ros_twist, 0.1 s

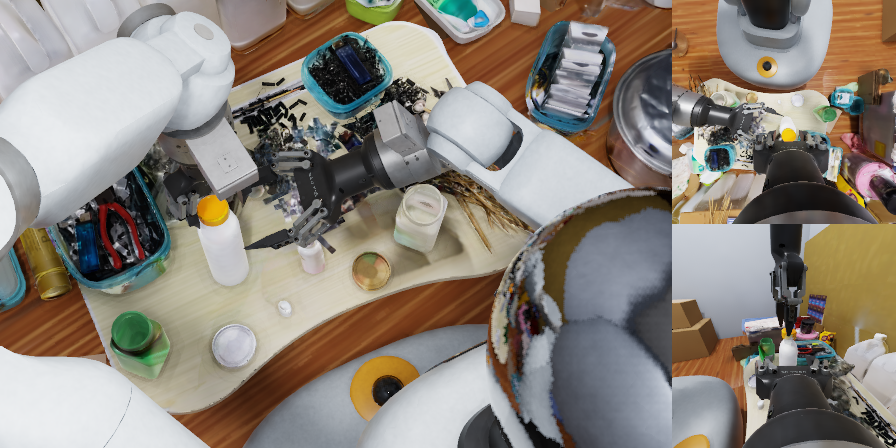R 425 85 157, 17 91 -37, 98 -18 1, 75. L 418 112 223, -1 0 -100, -13 99 0, 56. Camera -34 177 1230, 35 -16 -92, -43 -90 0

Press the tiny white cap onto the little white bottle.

right_twist: {linear: {x: -0.093, y: -0.087, z: 0.015}, angular: {x: 0.00, y: -0.02, z: 0.13}}
right_gripper: {position: 0.076}
left_twist: {linear: {x: -0.114, y: -0.015, z: -0.127}, angular: {x: -0.01, y: 0.06, z: 0.08}}
left_gripper: {position: 0.056}
